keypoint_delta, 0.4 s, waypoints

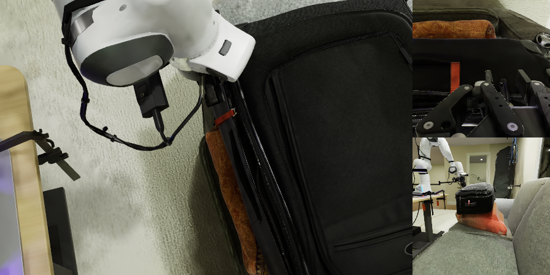R 10 705 381, 17 98 13, -28 -8 96, 35. Camera 1049, 0 93 37, 100 0 0

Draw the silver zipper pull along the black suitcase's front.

R501504502501501495498501503
